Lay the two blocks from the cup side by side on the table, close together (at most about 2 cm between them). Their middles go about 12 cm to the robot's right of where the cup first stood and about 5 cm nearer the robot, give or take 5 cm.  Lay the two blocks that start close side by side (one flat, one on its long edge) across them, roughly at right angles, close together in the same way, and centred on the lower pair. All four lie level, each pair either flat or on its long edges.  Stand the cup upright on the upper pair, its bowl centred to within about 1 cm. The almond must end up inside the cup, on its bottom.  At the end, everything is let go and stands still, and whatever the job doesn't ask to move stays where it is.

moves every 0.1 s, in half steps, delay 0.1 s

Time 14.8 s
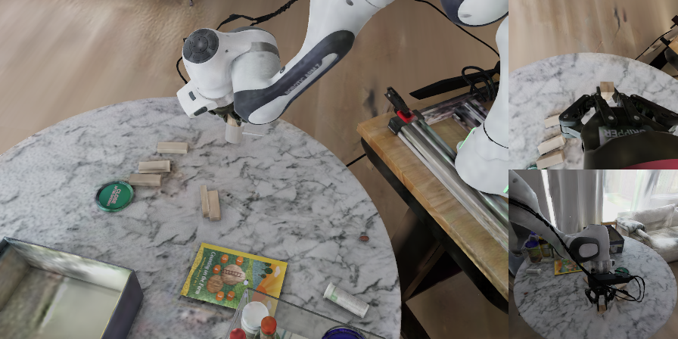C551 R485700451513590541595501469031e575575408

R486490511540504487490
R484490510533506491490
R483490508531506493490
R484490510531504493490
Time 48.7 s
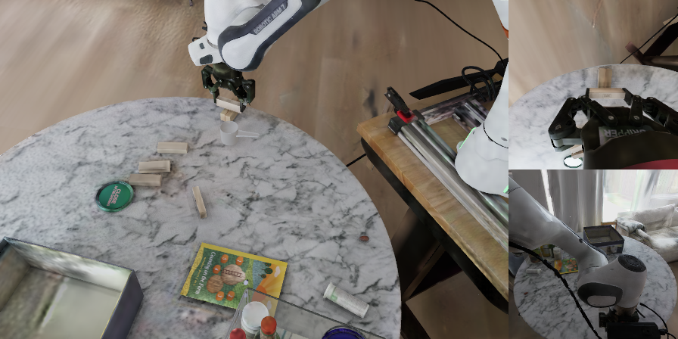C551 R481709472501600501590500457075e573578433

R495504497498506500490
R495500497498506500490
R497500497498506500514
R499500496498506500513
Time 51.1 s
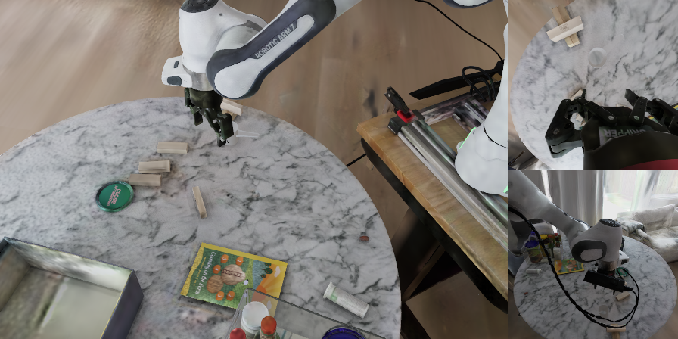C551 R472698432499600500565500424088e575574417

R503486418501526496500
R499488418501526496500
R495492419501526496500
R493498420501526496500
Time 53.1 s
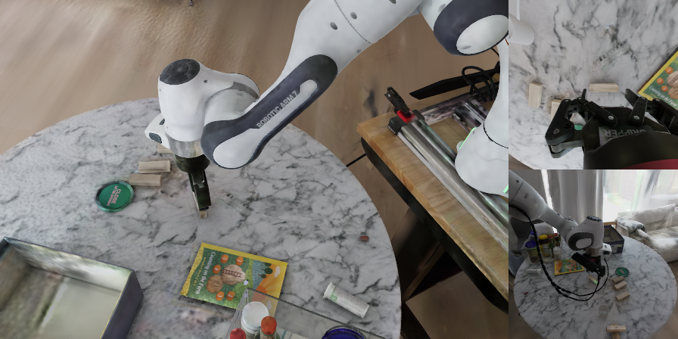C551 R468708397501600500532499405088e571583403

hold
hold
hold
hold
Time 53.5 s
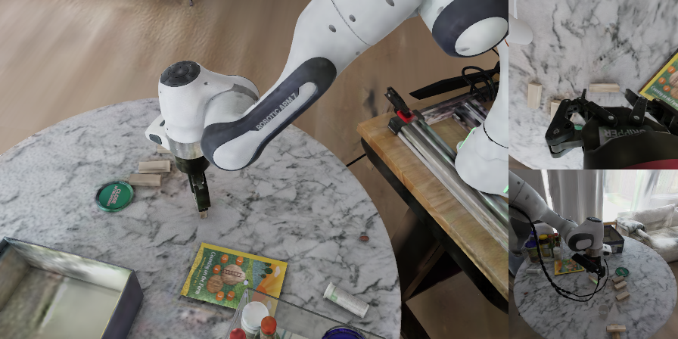C551 R468709397501600500531500405088e570584402

hold
hold
hold
hold
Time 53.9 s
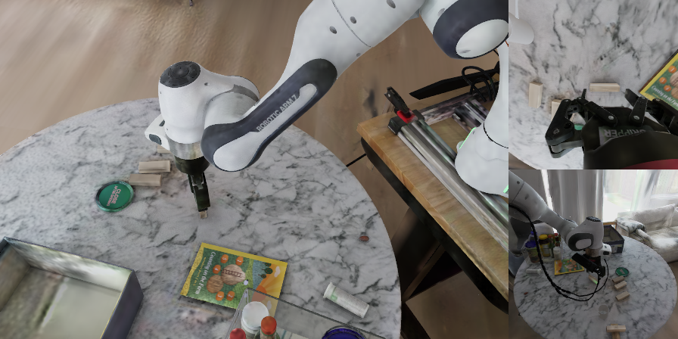C551 R467708397501600501531500405088e570584402

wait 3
R500514500
R500528500500502500500
R500544500
R500554498
R499544496
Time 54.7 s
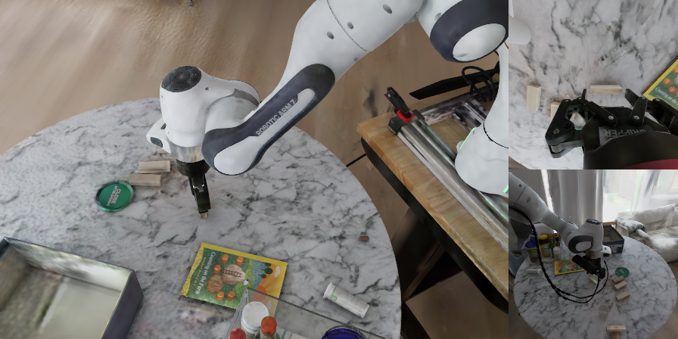C551 R468712398501600501530501405088e570585401

R497530495
R496512493
R494502491
R496496491
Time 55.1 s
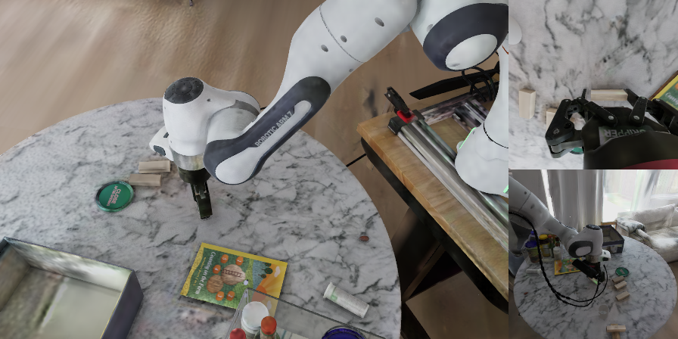C551 R468717398501600502530501405088e568588401

R496496493
R498498492498500498460
R501498494498500498460
R501500496498500498460
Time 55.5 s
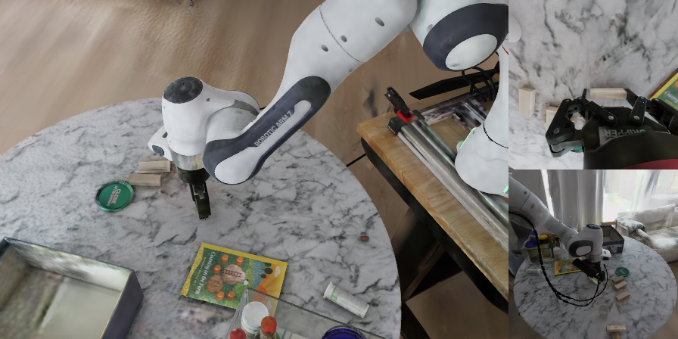C551 R467717398500600501530501405081e568588401

R502500500498500498460
R502482502500500498460
R503462503500500498460
R505436503500496498460
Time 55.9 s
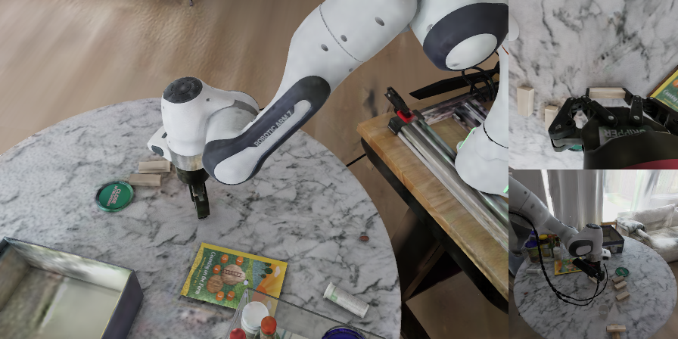C551 R467716397500600501530501405075e568588401

R507414505500494498490
R515400521500486498490
R521396539502480498490
R530408565503474495490
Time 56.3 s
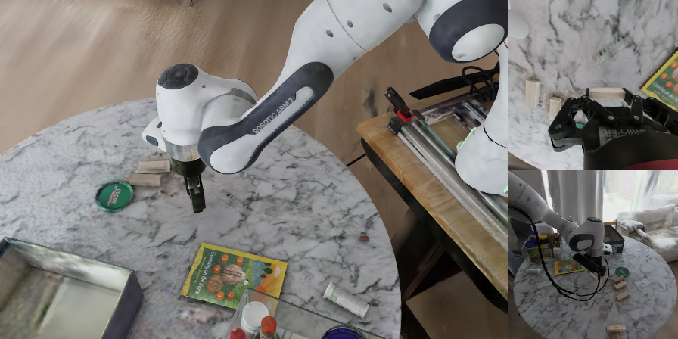C551 R465707396499600499531500405075e570584402

R540424583503470495490
R548446598503468495490
R553460603503468497490
R555470603505468497490
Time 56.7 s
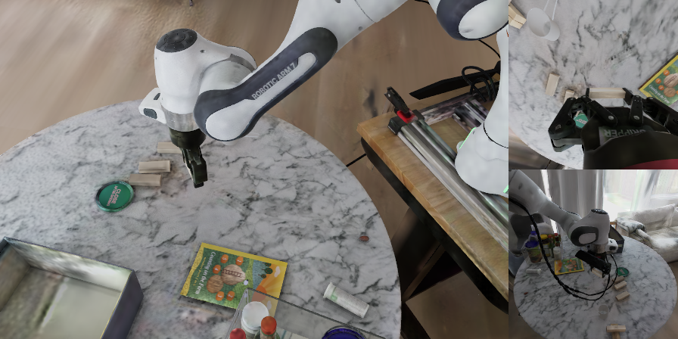C551 R465698407499600499541499409075e573579407

R556476598503466497490
R553480595503466497490
R551482595503466497490
R549484596504466499490
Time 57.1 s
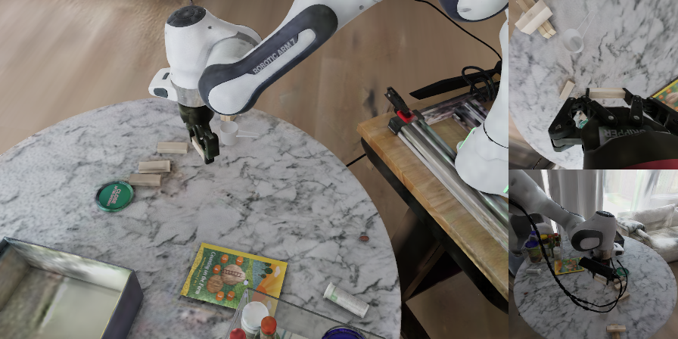C551 R469696421500600499552499415075e575575412

R547486594502468500490
R545486593502468502490
R545486593502468502490
R542486591502466502490
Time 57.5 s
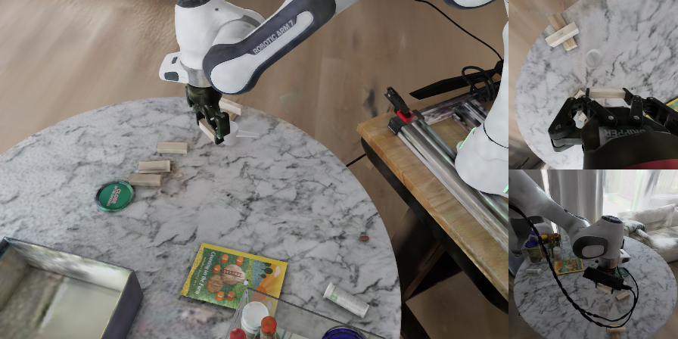C551 R473696435501600499562499421075e576574418

R542486591502466502490
R540486590502466502490
R540488592503466503490
R540488590503466503490
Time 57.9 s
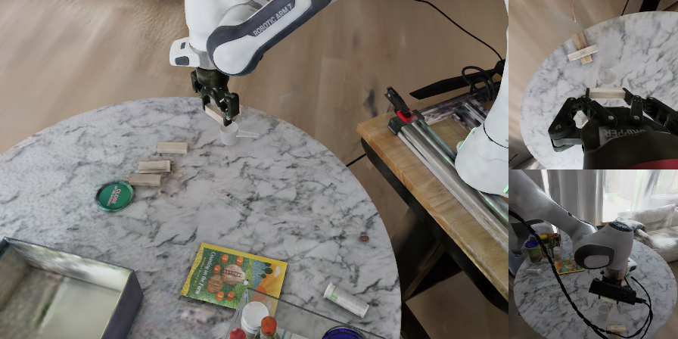C551 R476696449502600499571498430075e576573423

R540490590502466502490
R540494590502468502490
R537496586502468502490
R531496561504474501490
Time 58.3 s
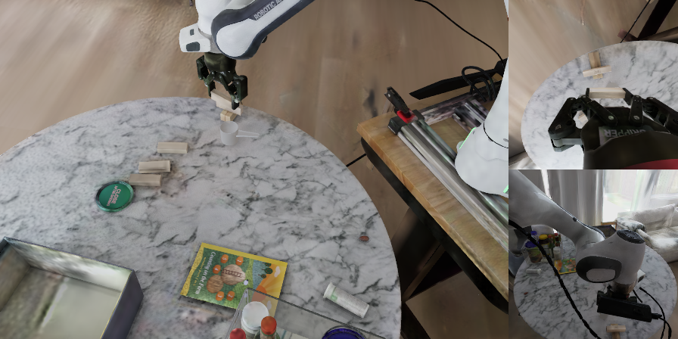C551 R479696463501600499579499439075e577572428

R528504553504476501490
R524510544504476501490
R523514542504476501490
R519516539504480501490
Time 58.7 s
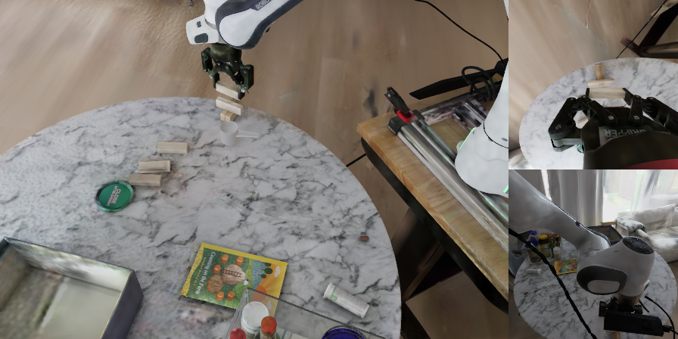C551 R482696471501600499584499446075e577573432

R517522531504484501490
R512524520504486501490
R509524512504486501490
R508522510504488501490
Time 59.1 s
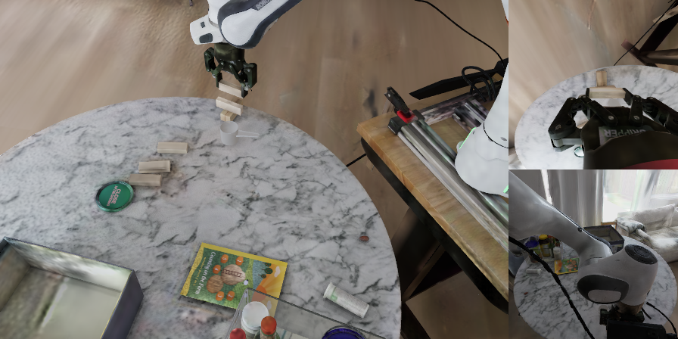C551 R483699475501600499586498449075e577574433

R506520511504488501490
R507520513505488503490
R507518513503488503490
R507512513502490502490
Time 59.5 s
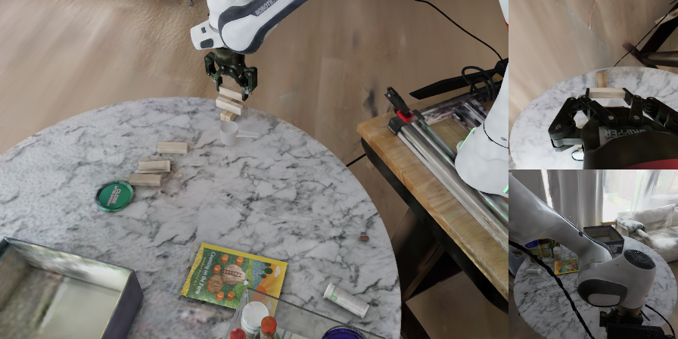C551 R483702475501600499587499451075e576575434

R508508510502492502490
R506502509502492502490
R504500507503492503490
R503498505503492503490
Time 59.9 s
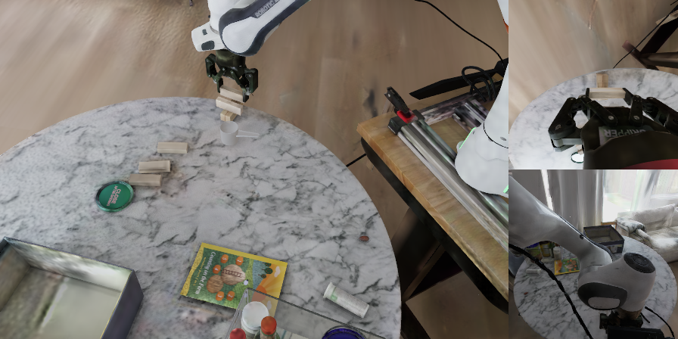C551 R484704476501600499587498451075e575576434

R504498507502492502490
R508500507502494502490
R509500504
R509500502
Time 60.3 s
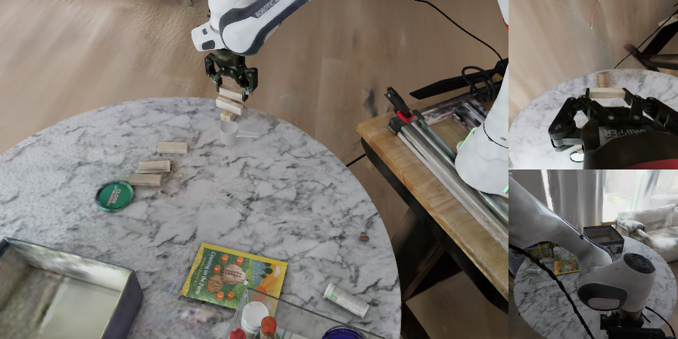C551 R483704477500600500588500453075e575576435

R508498498
R505494497
R503492497
R502492498
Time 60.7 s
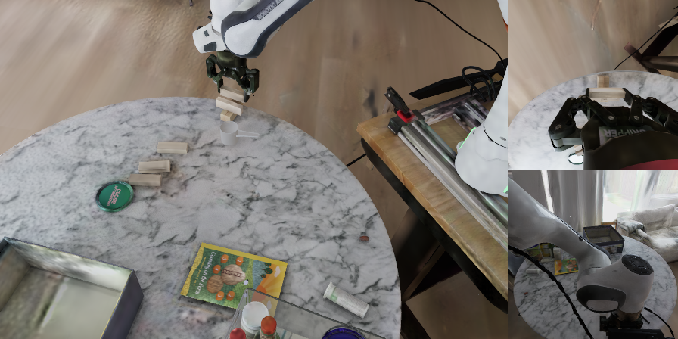C551 R484705477500600500589500454075e575576435

R502492498
R502494500
R502498500
hold
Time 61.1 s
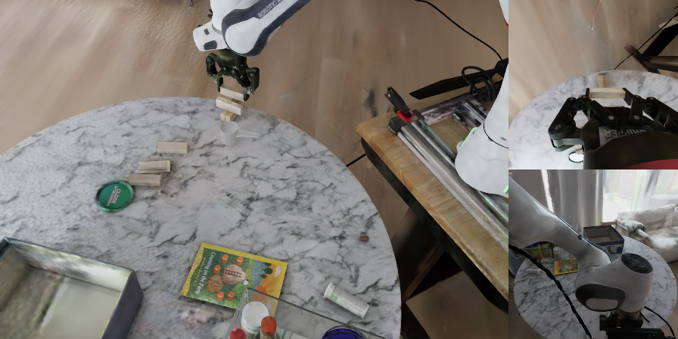C551 R484703477500600500589500454075e576575435

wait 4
R498508500
R498514502
R497522503502498500490
R495528505
R491532506
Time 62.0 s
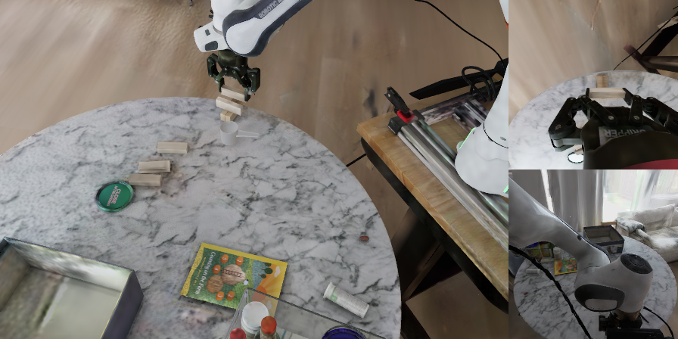C551 R485704476500600500589500454075e576575435

R488536509
R486538509
R484538512
R484530510
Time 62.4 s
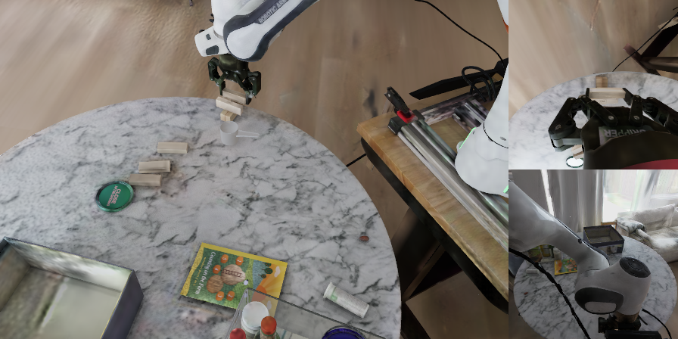C551 R485707477501600501589499455075e575576435

R482522510
R481516508
R481512508
R481512508500498502514
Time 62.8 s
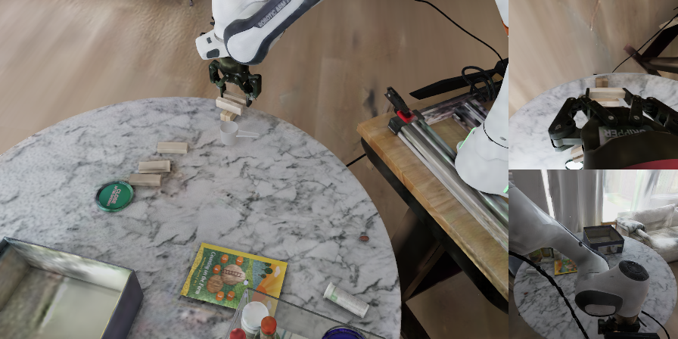C551 R485709477501600501589499454075e574577435

R481510508500498502513
R481510508500498502513
R485510507500498500508
R493492504
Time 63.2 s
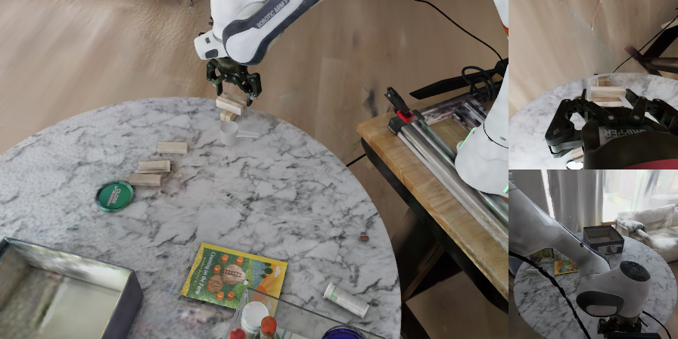C551 R484709477500600501589500455088e574578435

R500474500
R507450494498502500500
R514434491498504498500
R534424470499512496500
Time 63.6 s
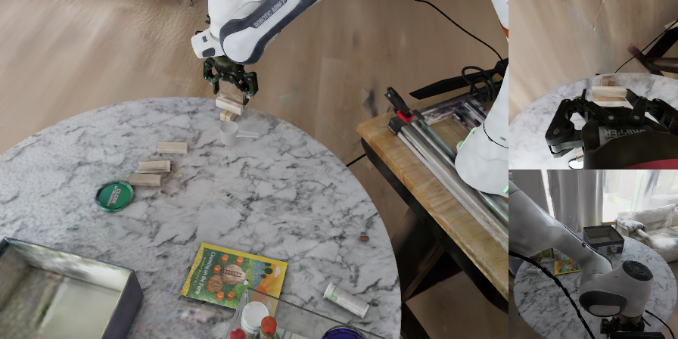C551 R482708478499600502589502455088e574578436

R553422450499520494500
R573434429498526492500
R590446413500530492500
R600460405502532491500
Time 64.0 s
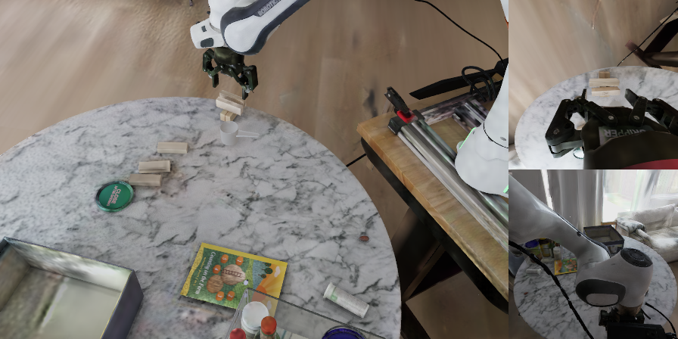C551 R483700474498600501586502450088e577573433

R605468406502532491500
R603474408503532493460
R600478413503532495460
R599480417503534497460
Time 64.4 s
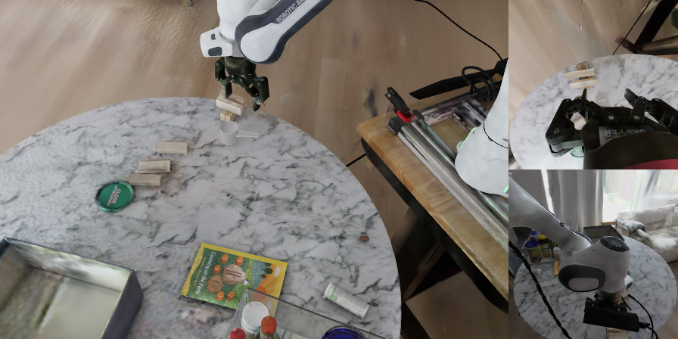C551 R492698461502600501579498439081e583566428

R599480417503534497464
R599480417503534497473
R597480418503532497482
R595480418504532499492
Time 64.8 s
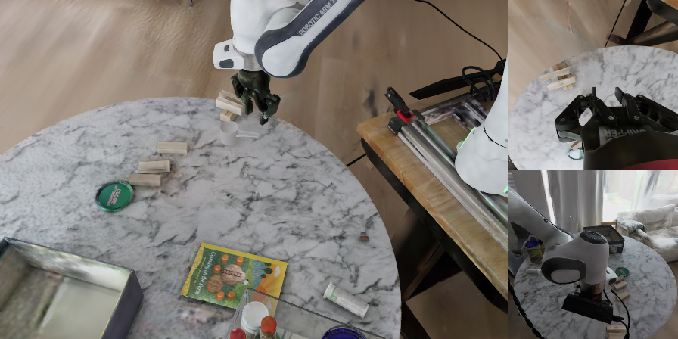C551 R501698449505600501571498429044e589561423

R595480418504534499500
R595480418504534499500
R595482418504534499500
R593482421502534500500
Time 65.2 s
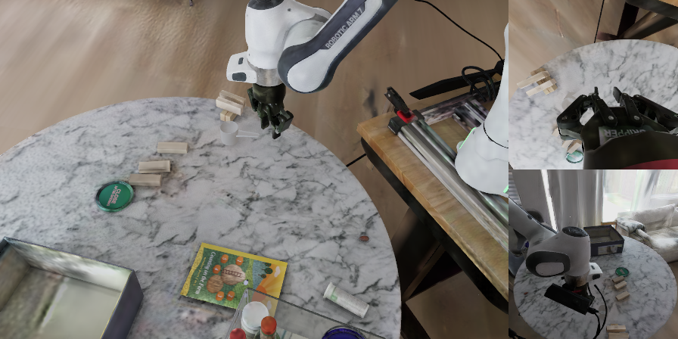C551 R509698437506600502561498420040e595557420

R593482421502532500500
R594482423502532500500
R591482421502532500500
R591482419502534500500
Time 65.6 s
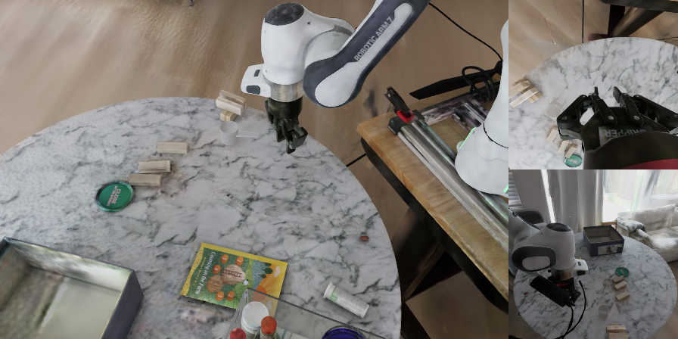C551 R518698426508600502550498413040e601554417

R591484417502534500500
R591484419502534500500
R591484419502532500500
R591486421502532500500
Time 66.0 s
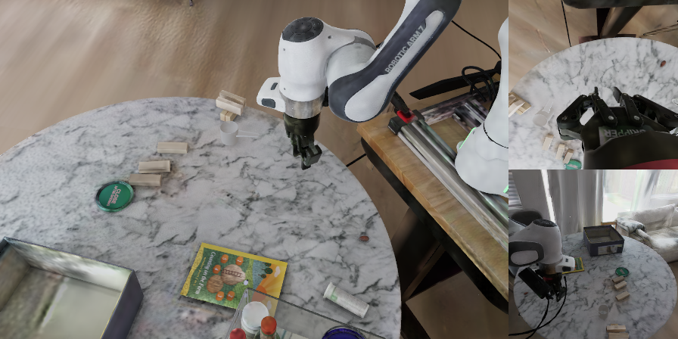C551 R527697414509600502537498407040e607552416

R590486423502532500500
R590486423502532500500
R588486426502534500500
R588486426502534500500
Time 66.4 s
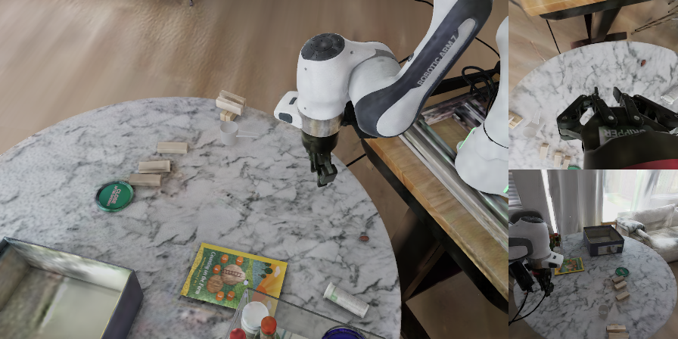C551 R536697402511599502525499403040e612550414

R588488426502534500500
R588492424500534500500
R588496424500534500500
R586502426500534498500
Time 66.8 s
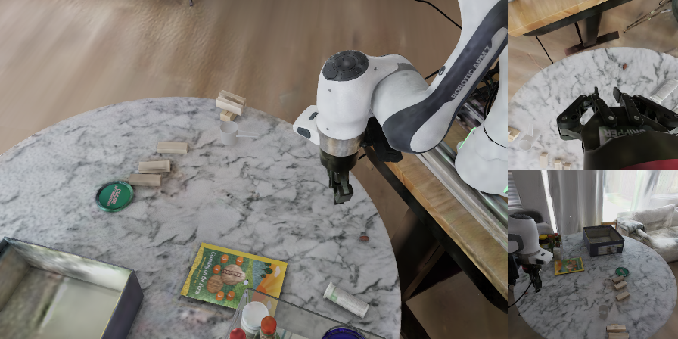C551 R544697390511599502513501401040e616549413

R585508429500534498500
R569506450498528498500
R559516463498526498500
R551522473500526498500
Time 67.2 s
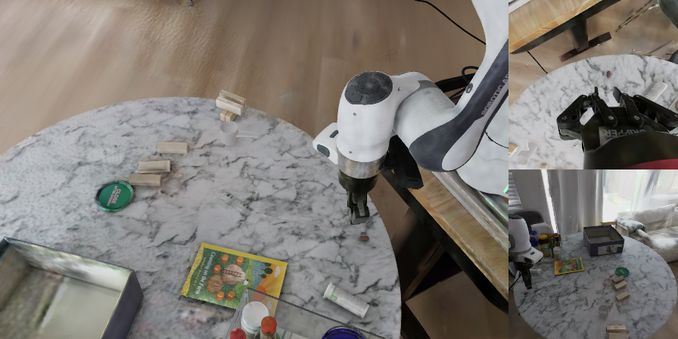C551 R552699379512599501502501400040e618549411

R546528478500526498500
R543528481500522498500
R536530488500518498500
R529530494500514498500
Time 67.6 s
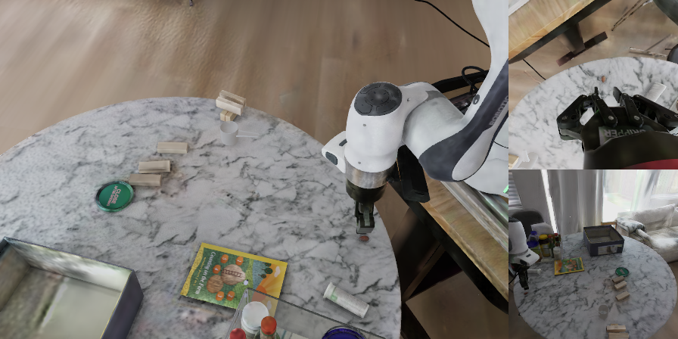C551 R556702376512599500495501400040e617549410

R526528498500512498500
R525526501500512498500
R525522501500512498500
R524522499500510498500
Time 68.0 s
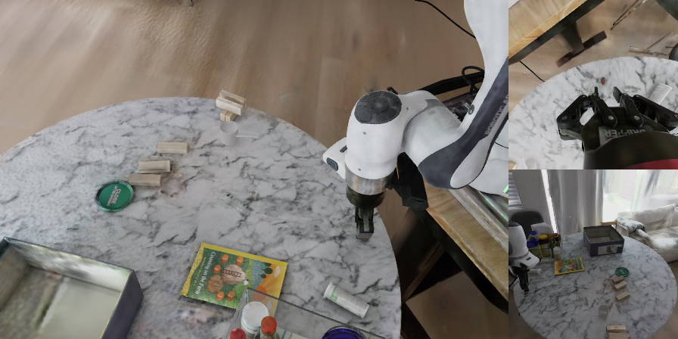C551 R556706376512599500493500400040e613550408

R524520499500510498500
R524514499502510498500
R524508499502508498500
R522502499500508498500
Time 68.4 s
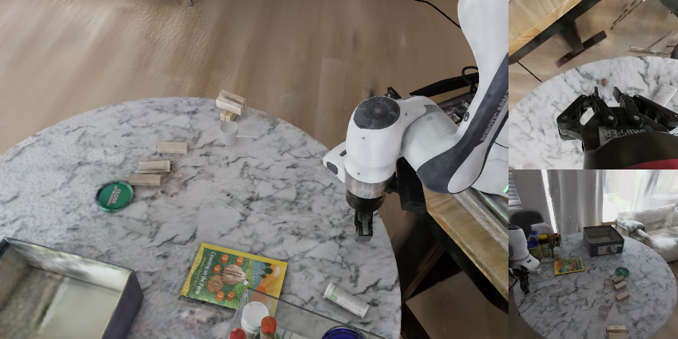C551 R557709376512599500492501400040e611551407

R520500498500508498500
R518498500500508498500
R520498500500508498500
R518498500500508498500
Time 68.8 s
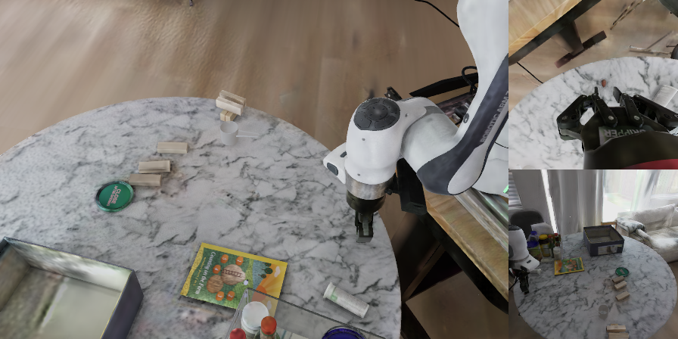C551 R557710375512599499491500400040e611551406

R517498502502506500500
R510496506
R503494505
R499492506
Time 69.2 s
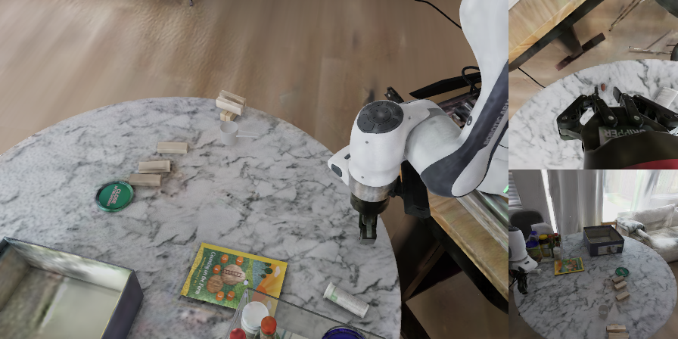C551 R559710375513599499488501401040e611551406

R497492505
R498494502
R500496502
hold
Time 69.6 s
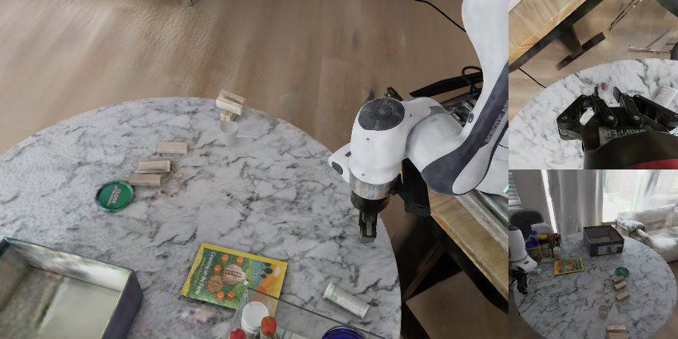C551 R559709375513599499488501401040e612551406

hold
hold
hold
hold
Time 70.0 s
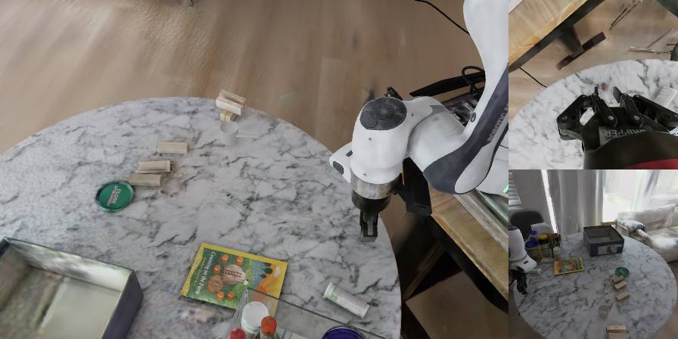C551 R559709375512599500488501401040e612551407

R500514498
R499524496
R501536496
R503544495
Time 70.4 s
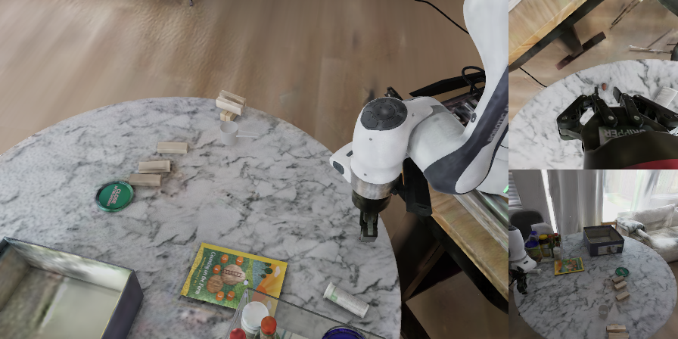C551 R559710376512599500488501401040e612551406

R503542495
R502536498
R499526496
R497520495
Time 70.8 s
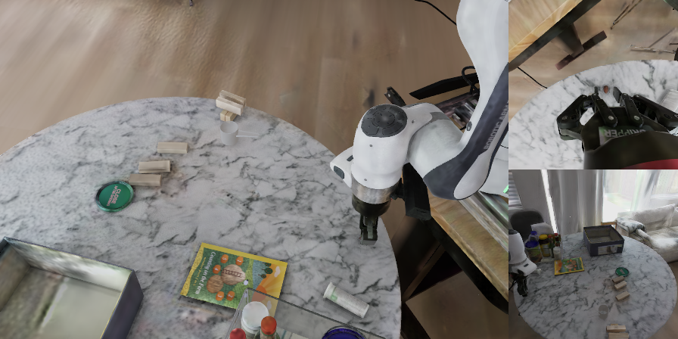C551 R560713376512599500489502401040e609552405

R496514493
R496512493
R496512493
R496512493
R496512493498500498460
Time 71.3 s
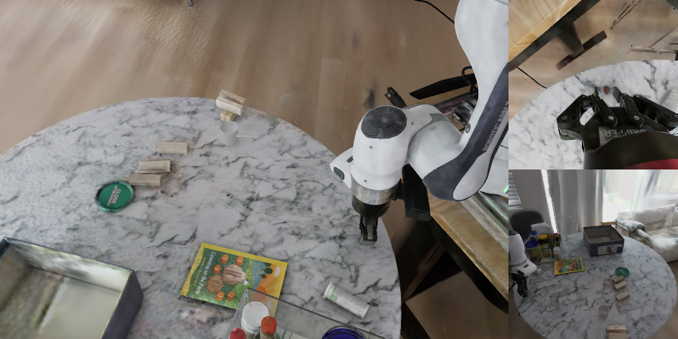C551 R560714376512599500489502401040e608553404

R496510493498500498460
R496506493498500498462
R495502495498498498471
R494480499498498498480
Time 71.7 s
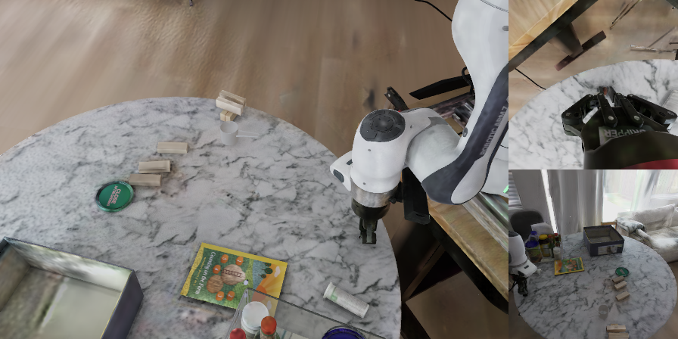C551 R560715375512599500487501401016e607553403

R492458502500498498489
R493434506500496500489
R496410509500496500489
R487396525500492500490
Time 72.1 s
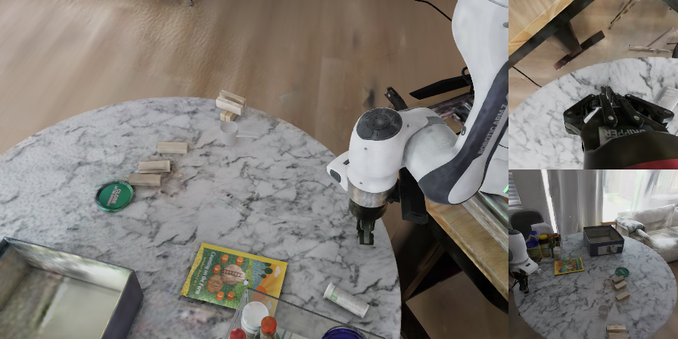C551 R558713374512599499488500401011e608553404

R481392543502490502490
R464404563502490502490
R457420577502488502490
R449442585504488501490
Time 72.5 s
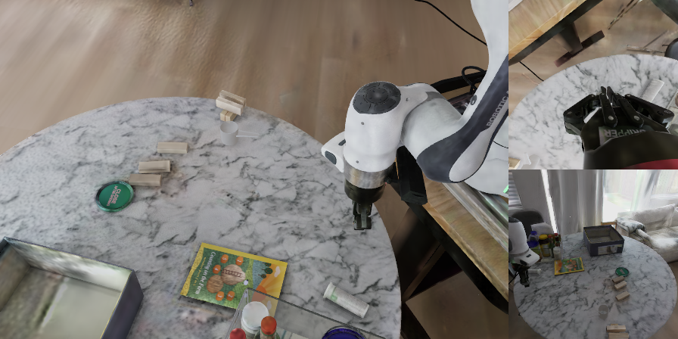C551 R553701376511599498491499400011e617549410

R445456587504488501490
R443470586504488501490
R442476584504488501490
R440484582504488499490
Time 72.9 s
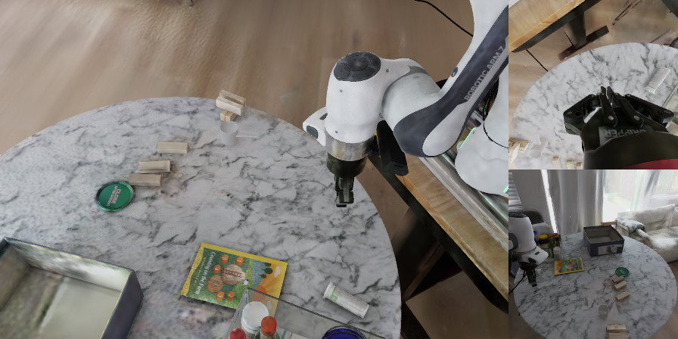C551 R544695386508600498496498400011e618548414

R440490582506488499490
R438496583506486499490
R436498583506486499490
R434500584506486499490
